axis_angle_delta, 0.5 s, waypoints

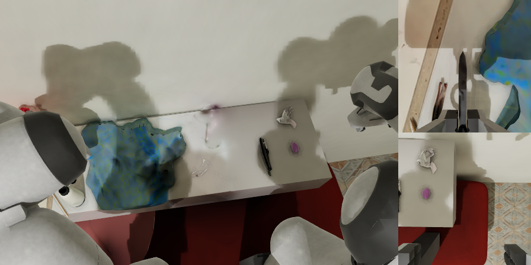R 331 -489 253, -1 0 -100, 1 -100 0, 78. L 405 435 55, 0 0 -100, 28 -96 0, 8. Camera 27 43 947, 45 -6 -89, -14 -99 0

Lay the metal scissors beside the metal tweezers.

right position: 0.0 0.0 0.0; rotation: -0.04 -0.81 0.58 0.1; gripper: 7.8
left position: 0.1 0.1 -2.9; rotation: -0.05 -0.46 -0.89 0.2; gripper: 0.6
